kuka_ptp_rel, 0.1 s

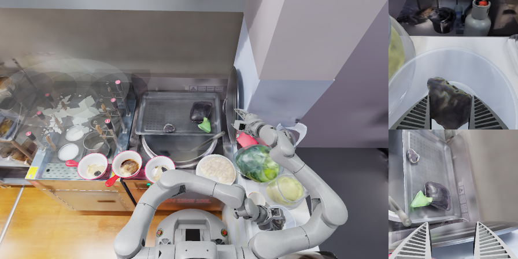R joints 21 -79 -75 -121 21 -35 41, 685 -220 432, 76 33 -57, 63 -14 76, 70. L joints -9 -14 87 -97 -106 52 35, 194 -414 205, 0 -64 -77, -100 0 0, 60. Camera -94 25 1429, 57 -2 -82, -1 -100 2

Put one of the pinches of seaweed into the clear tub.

R: GRIP(71.2)
L: PTP_REL {A1 -0.04, A2 0.03, A3 0.05, A4 0.04, A5 0.46, A6 0.07, A7 -0.68}
L: GRIP(75.5)
